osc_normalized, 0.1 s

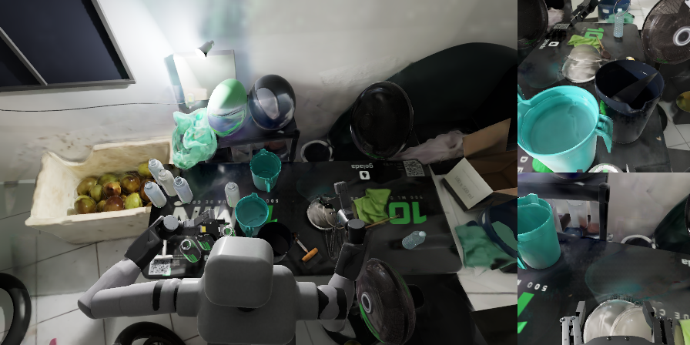R 468 -325 243, 79 20 -58, 26 -96 1, 70. L 306 117 200, 17 -80 -58, -98 -21 0, 55. Camera -93 -30 1448, 48 2 -87, 4 -100 0

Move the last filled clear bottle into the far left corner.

[0.000, 0.000, 0.000, 0.000, 0.000, 0.000, -1.00, 0.001, -0.005, -0.004, 0.000, 0.000, 0.000, -0.60]
